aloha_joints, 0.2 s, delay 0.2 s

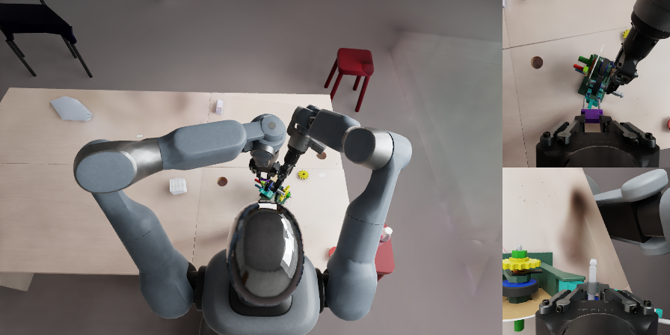R joints 71 79 -131 81 -77 38 76, 395 -72 253, -48 34 -81, -70 41 59, 16. L joints -88 -71 84 -104 144 29 -73, 356 -16 404, 14 -3 -99, -18 -98 0, 21. Camera -116 27 1247, 52 0 -85, 2 -100 1
[-1.542, -1.244, 1.473, -1.816, 2.509, 0.507, -1.282, 0.21, 1.236, 1.384, -2.284, 1.422, -1.350, 0.661, 1.318, 0.15]

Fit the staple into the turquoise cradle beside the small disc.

[-1.542, -1.244, 1.473, -1.816, 2.509, 0.507, -1.282, 0.00, 1.239, 1.387, -2.275, 1.447, -1.332, 0.665, 1.291, 0.00]
